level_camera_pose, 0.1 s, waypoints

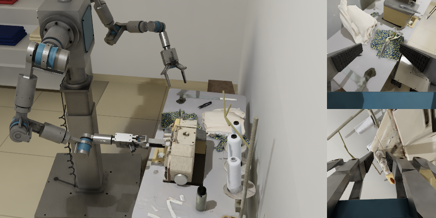R -8 1158 1393, 99 1 -11, 5 89 46, 33. L 83 1164 1923, 28 74 -61, -91 1 -40, 92. Base. Camera 1335, 0 57 82, 100 0 0
R498789598599501489505589546033 L521791731528574439409501460092 B500500500

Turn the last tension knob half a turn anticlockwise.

R498789598599500488508570571010 L521791731528574439409501460093
